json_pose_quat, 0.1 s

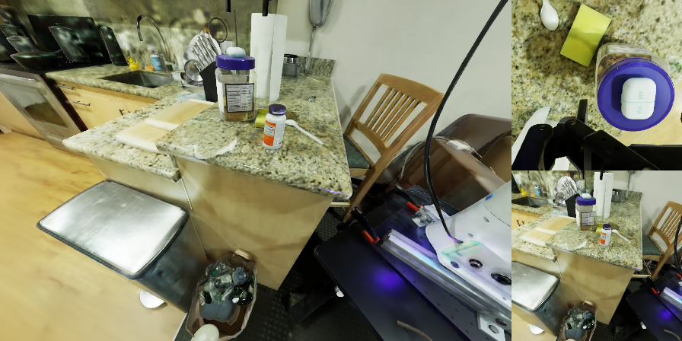R 584 345 261, 4 0 -100, 11 99 1, 87. Camera 94 574 240, 65 -38 -66, -46 -89 6
{"arm": {"position": [0.584, 0.345, 0.261], "rotation": [0.019, 0.057, 0.998, 0.002], "gripper": 0.087}}

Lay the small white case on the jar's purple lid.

{"arm": {"position": [0.568, 0.339, 0.261], "rotation": [0.001, 0.052, 0.999, 0.001], "gripper": 0.088}}
